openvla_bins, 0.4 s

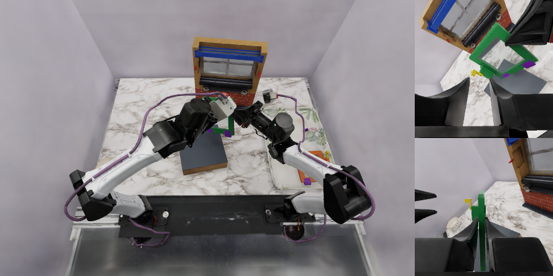R 95 -107 832, -74 -64 19, 51 -36 78, 10. L -7 -93 752, 39 -53 75, 65 74 18, 35. Camera 949, 0 -50 -87

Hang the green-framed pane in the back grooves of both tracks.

130 124 130 135 115 150 0 117 107 133 104 155 89 104
